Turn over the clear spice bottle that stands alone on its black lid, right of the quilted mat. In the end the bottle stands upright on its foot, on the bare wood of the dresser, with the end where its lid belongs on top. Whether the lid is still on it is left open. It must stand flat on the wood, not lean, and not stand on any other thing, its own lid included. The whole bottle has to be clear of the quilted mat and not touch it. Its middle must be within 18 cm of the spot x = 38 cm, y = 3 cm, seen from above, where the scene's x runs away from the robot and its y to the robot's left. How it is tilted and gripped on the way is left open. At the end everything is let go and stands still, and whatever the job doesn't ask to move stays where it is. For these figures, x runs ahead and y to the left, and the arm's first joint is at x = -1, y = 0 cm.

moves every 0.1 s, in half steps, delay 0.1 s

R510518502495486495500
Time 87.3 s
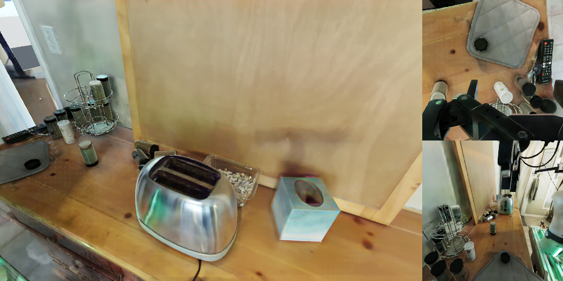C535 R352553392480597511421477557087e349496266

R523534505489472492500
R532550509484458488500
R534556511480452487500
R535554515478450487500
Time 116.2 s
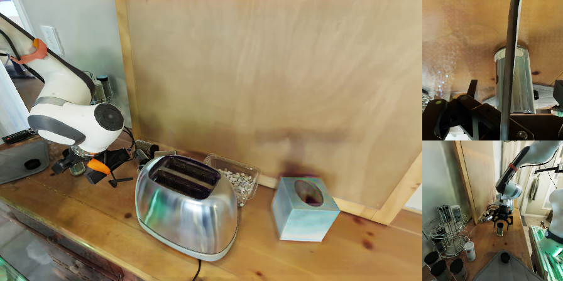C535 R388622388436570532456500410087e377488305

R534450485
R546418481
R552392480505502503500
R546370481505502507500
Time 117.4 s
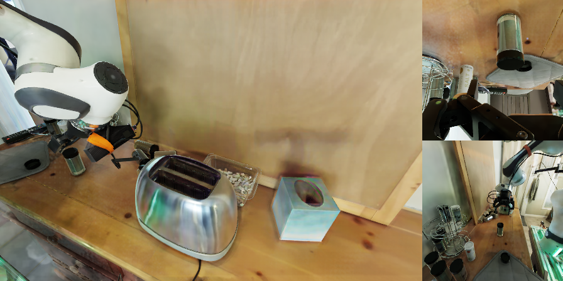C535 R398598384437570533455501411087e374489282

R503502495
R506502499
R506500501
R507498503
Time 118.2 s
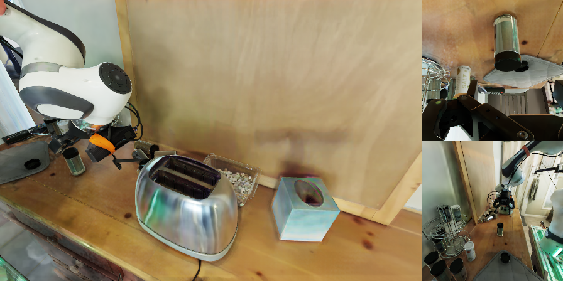C535 R399598383436570531456499410087e374489284

hold
hold
hold
hold
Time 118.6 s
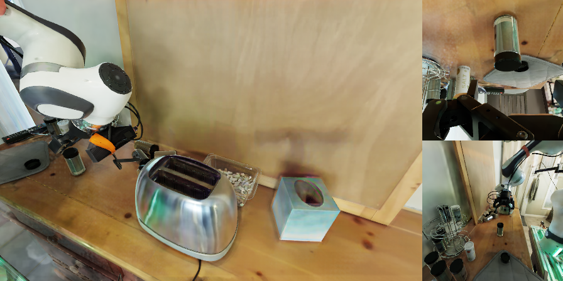C535 R399599383436570531456500410087e374489284

hold
hold
hold
hold
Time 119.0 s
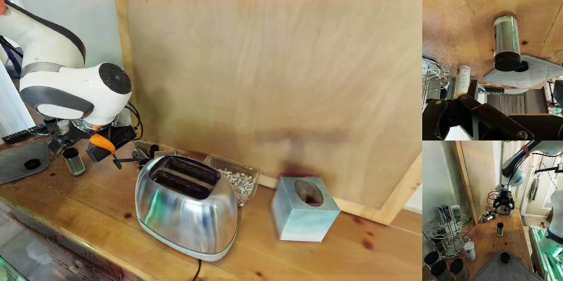C535 R399599383436570531456500410087e374489284

hold
hold
hold
hold
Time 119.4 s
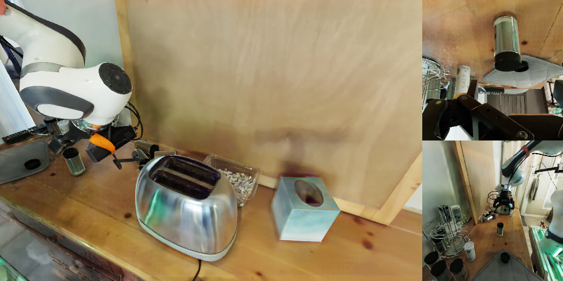C535 R399599383436570531456500410087e374489284

done
